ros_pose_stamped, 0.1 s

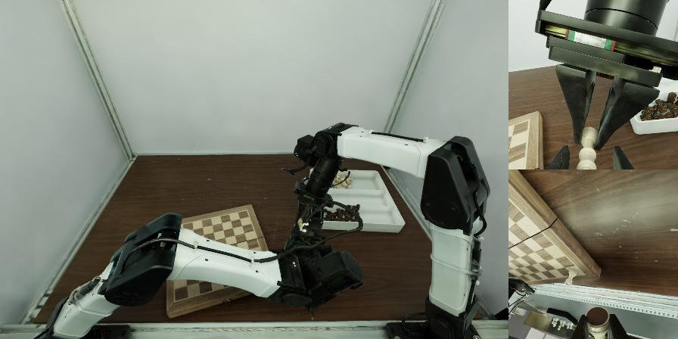R 246 -120 136, -33 37 -87, -29 -91 -28, 17. L 210 -120 148, 98 -9 -17, -11 -99 -11, 34. Camera -177 6 656, 78 0 -63, -1 -100 -1
right_pose: {position: {x: 0.2464, y: -0.1199, z: 0.1356}, orientation: {x: -0.960, y: 0.116, z: 0.192, w: 0.170}}
right_gripper: {position: 0.0168}
left_pose: {position: {x: 0.2104, y: -0.1199, z: 0.1476}, orientation: {x: -0.760, y: 0.077, z: -0.646, w: 0.008}}
left_gripper: {position: 0.0344}

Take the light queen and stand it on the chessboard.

right_pose: {position: {x: 0.2463, y: -0.1200, z: 0.1355}, orientation: {x: -0.960, y: 0.116, z: 0.192, w: 0.170}}
right_gripper: {position: 0.0016}
left_pose: {position: {x: 0.2144, y: -0.1182, z: 0.1397}, orientation: {x: -0.761, y: 0.084, z: -0.643, w: 0.014}}
left_gripper: {position: 0.0339}
